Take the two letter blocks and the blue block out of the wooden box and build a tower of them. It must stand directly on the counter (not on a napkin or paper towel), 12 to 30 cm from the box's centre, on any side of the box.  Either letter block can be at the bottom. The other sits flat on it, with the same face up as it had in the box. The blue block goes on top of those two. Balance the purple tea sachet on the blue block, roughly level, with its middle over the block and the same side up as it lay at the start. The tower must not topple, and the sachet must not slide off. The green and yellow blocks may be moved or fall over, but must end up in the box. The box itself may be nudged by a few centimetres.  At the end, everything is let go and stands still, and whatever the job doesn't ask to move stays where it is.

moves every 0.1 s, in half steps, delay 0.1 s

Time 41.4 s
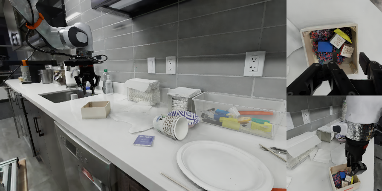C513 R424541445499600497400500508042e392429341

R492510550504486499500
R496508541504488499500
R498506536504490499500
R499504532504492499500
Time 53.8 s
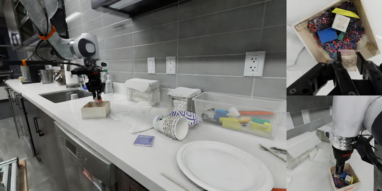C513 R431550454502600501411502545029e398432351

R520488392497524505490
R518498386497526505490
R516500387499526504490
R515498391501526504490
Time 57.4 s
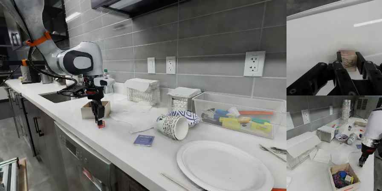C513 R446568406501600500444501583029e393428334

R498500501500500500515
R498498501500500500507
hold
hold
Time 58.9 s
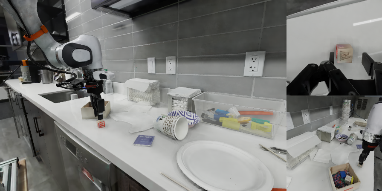C513 R446562407501600500444500583052e389427330

R458454569499482502491
R455478580497480503491
R456492584497482503493
R457502588495484504500
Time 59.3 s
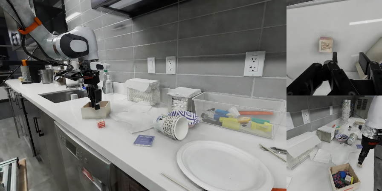C513 R440552417502600502436500577042e386427328

R460506591495484504500
R466508588493486504500
R478506567493490504500
R484506559492490502500
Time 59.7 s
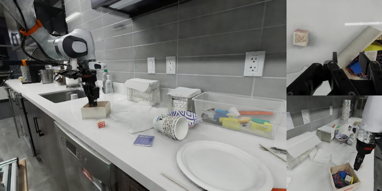C513 R433552429501600503430499572042e388427334

R490506551494492502500
R491504547494492500500
R491504540494494500500
R495502531494494500500
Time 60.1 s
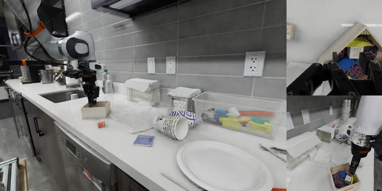C513 R430553436500600503427498569042e391428338

R497502526494496500500
R500502521493496498500
R500502521493496498500
R500502521493496498500
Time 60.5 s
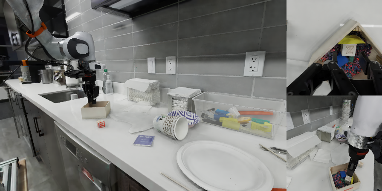C513 R428553440500600503426498567042e392429341

R498504521493496498500
R501504516493496498500
R503504511493498498500
R506502507493498498500
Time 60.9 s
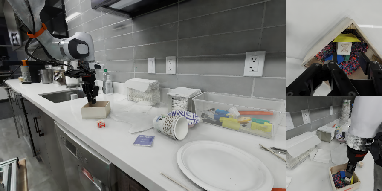C513 R427553442500600503425498566042e393429342

R507502504493500498500
R507502504494500500500
R507502502494500500500
R507502504
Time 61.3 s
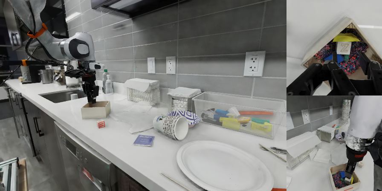C513 R427553443500600502425499566042e394429343

R505502503
R505502503
hold
hold
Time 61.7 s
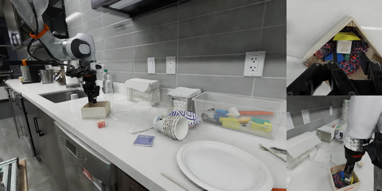C513 R427553443500600500424500566042e395430344

hold
hold
hold
hold
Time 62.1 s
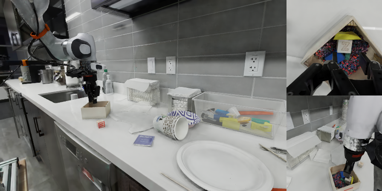C513 R428553443500600500425500566042e395430345

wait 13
R499500496
R499500496
R500516500
R501532504
R502546506
R503554510
R504552513
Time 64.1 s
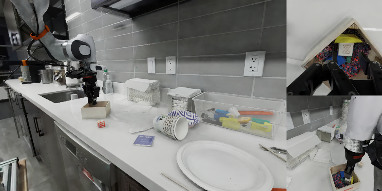C513 R427555442500600499424500566042e395430345

R505548515
R505542515
R505536515
R503534516
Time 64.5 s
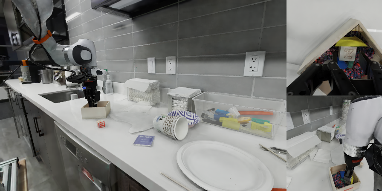C513 R427561442499600499424500565042e397431348

R503528516
R502526512
R500526508
R500524506
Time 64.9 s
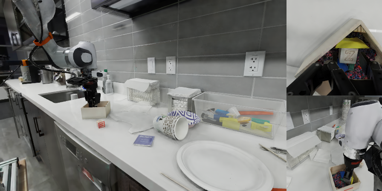C513 R427563442499600499424500565042e398432349

R500522508
R501518510
R503514511
R504514513
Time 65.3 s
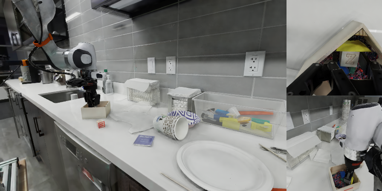C513 R427565441499600499424500565042e398432349

R504512513
R502512512
R500510508
R499504504
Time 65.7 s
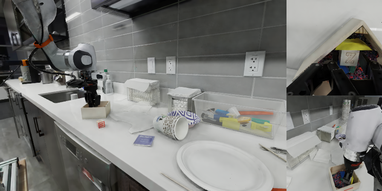C513 R427566442500600500424500565042e399432350

hold
R501496502
R501496502
R501496502
R501496502
R501496502
R502496501
hold
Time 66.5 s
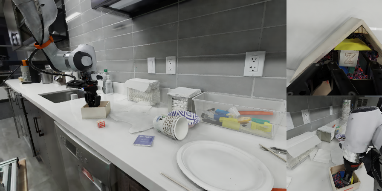C513 R427566443500600500425500566042e399432351

hold
hold
hold
hold
R499500498498500501460
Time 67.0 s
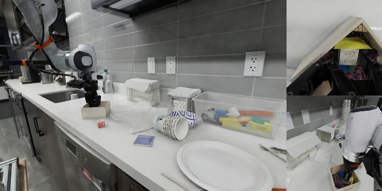C513 R428566443500600501425500566042e399432351

R499500498498500501460
R499500498498500501460
R499500498498500501469
R499500496498500501470
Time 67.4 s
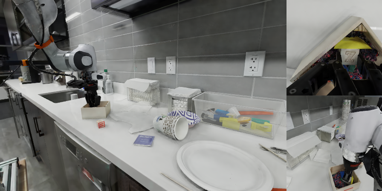C513 R428566443500600501425500566029e399432351

R499500498498500501470
R499500498500500500470
hold
hold
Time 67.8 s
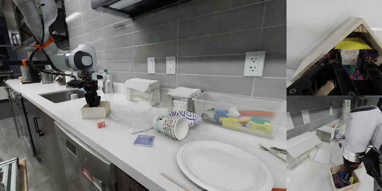C513 R428566443500600500425500566029e399432350

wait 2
R500476500
R500452500
R499424498
R499406496
R504404480501504502490
R511412466501508502490
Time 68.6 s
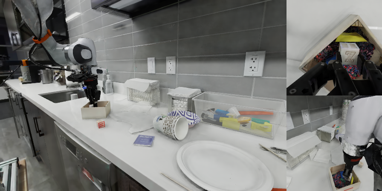C513 R429557443501600499425501566029e396431346

R523438445501512504490
R533462430501514504490
R539486415503514503490
R540498409503514503490
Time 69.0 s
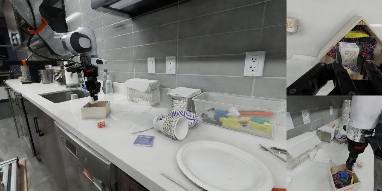C513 R433547437502600499430502571029e392428339

R538502405503514503490
R537500408503514503490
R538502409505514503490
R536506412505514503490
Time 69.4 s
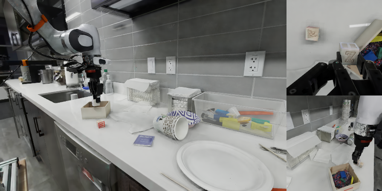C513 R440547425501600497436503577029e389427333

R534520417505512503490
R530530426506512500490
R522530448506508500490
R514536464508506500490
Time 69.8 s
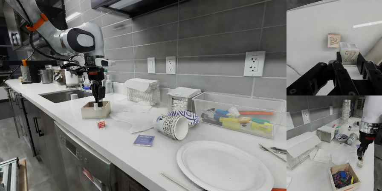C513 R446550413500600497442503582029e387427328

R508538479508504500490
R506540486508504500490
R505538488506504500490
R506534492506504500490
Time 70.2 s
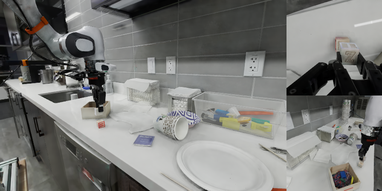C513 R448554409500600497445502583029e388427328

R505532496
R506532500
R505532503
R505532503
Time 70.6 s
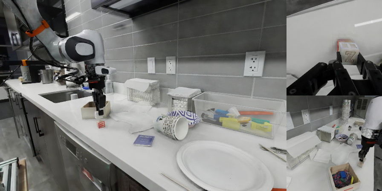C513 R448557408500600498445502584029e389427329

R505528503
R504522501
R504516501
R504512501
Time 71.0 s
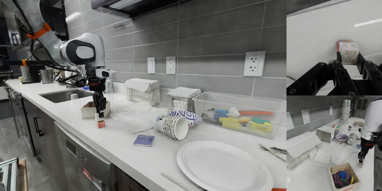C513 R448560408500600498445502584029e390427331

R502510501
R502510501
R502510501
R501506502
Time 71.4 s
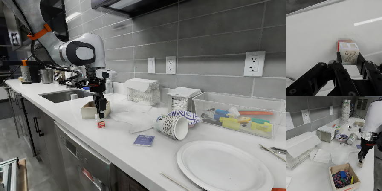C513 R448561408500600499446501584029e390427331

hold
hold
hold
hold
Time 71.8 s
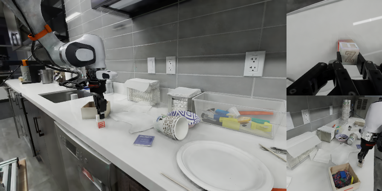C513 R449561408500600500447500584029e391427331

hold
hold
hold
hold
R500500500500500500523
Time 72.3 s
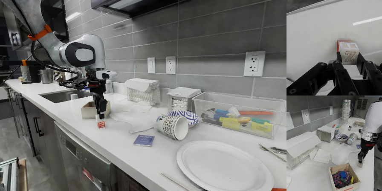C513 R448561408500600500446500584029e390427331

R500500500500500500523
R500500500500500500523
R500500500500500500515
R500500500500500500507
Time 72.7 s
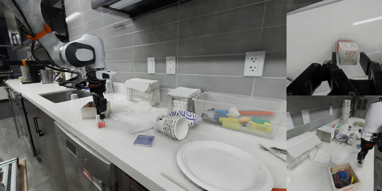C513 R448561408500600500446500584048e390427331

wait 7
R500474500
R499448502
R489440526498512501500
R479438548498524501500
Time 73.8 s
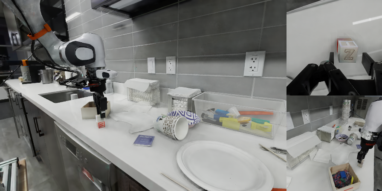C513 R449559409500600501446499584052e390427331

R469456572498538501500
R463474584496548501500
R462490589495552504491
R463500592495554506491
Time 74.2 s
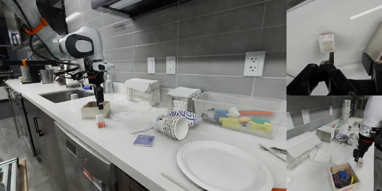C513 R445553418502600502461499592051e388427331

R466506596495554506494
R471508592493552506500
R479506569493540504500
R484506559492534502500
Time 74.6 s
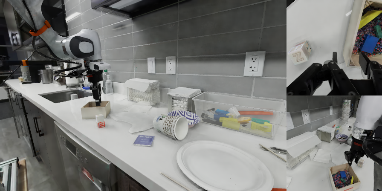C513 R439552432500600503484497599042e392428337

R490504549492530500500
R490502545492528500500
R489502541492526500500
R493502531492520500500
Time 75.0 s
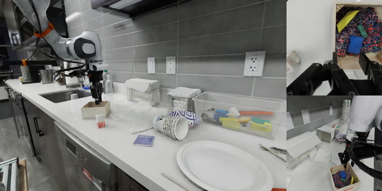C513 R437553439500600503498497600042e395429342

R495502525492518500500
R496502520493514498500
R496502520493514498500
R495500518493514498500
